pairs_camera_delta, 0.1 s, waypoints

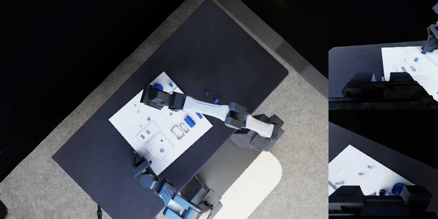R -48 -47 1404, -59 -10 80, 27 -96 9, 37. L -143 227 1398, -58 -73 37, 79 -61 4, 9. Camera 1428, 0 -8 -100

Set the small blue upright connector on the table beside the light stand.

R: rotation rx=+0.0 ry=+0.1 rz=-0.1 grip=-1 | L: position x=-7 y=+4 z=-9 rotation rx=+0.5 ry=-0.1 rz=-0.4 grip=-1
